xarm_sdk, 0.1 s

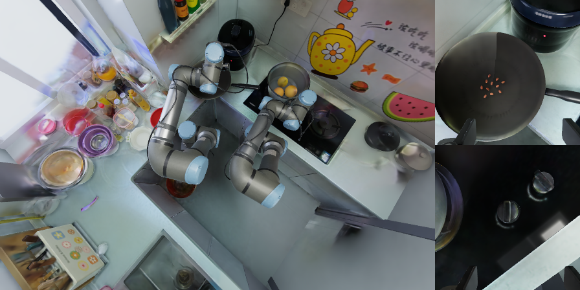R 137 -427 149, 15 -8 -99, -97 -21 -13, 88. L 327 39 336, 48 1 -88, 3 -100 1, 87. Camera -344 -14 1161, 25 3 -97, 4 -100 -2
right.set_servo_cartesian([136.8, -427.5, 149.0, -172.6, -6.5, -78.6])
right.set_gripper_position(849)
left.set_servo_cartesian([327.4, 38.9, 335.5, 179.6, -28.5, 2.2])
left.set_gripper_position(845)

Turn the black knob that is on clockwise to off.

right.set_servo_cartesian([121.2, -427.8, 136.4, -172.7, -5.2, -82.7])
